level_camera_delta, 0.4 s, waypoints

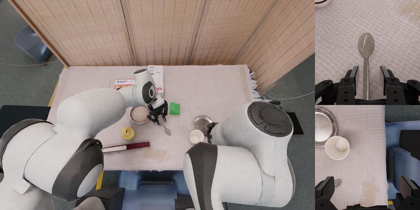R 184 555 68, 0 100 -3, -8 -3 -100, 85. L 11 808 250, 30 82 -49, -84 -2 -55, 28. Camera 862, -1 92 40, 100 2 0

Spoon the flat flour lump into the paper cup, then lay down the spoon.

L503524503500499497500
